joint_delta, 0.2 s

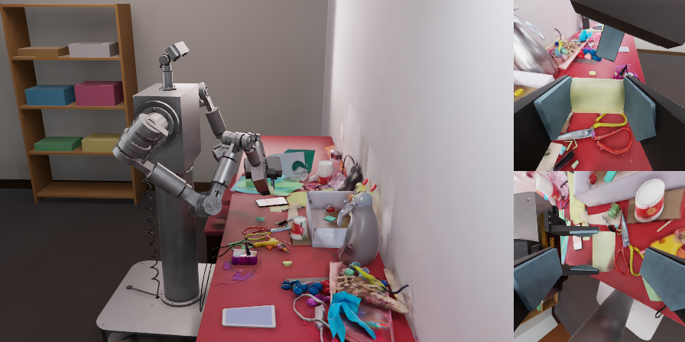R joints 139 -102 46 98 41 -97 -118, 375 -36 239, 17 61 -77, 20 -79 -58, 82. L joints -109 -82 152 -112 -30 50 8, 379 5 209, 22 -87 -45, -97 -24 0, 47. Camera 512 -1715 906, -9 93 -34, 100 10 0

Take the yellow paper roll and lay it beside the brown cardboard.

L497504502503493489509497
